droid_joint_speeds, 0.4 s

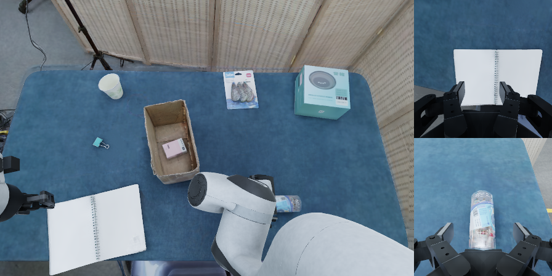R joints -12 6 32 -152 -54 123 110, 347 -246 98, -1 -68 -73, -100 0 1, 85. L joints 23 -31 -4 -161 -3 131 -36, 326 367 229, 2 1 -100, 23 -97 0, 50. Camera 267 -33 863, 35 -2 -94, -1 -100 2

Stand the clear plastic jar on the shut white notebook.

[-0.01, 0.00, 0.01, 0.00, 0.00, 0.00, 0.00, 0.00, 0.01, 0.00, 0.00, 0.00, 0.00, 0.00, 0.00, 0.41]
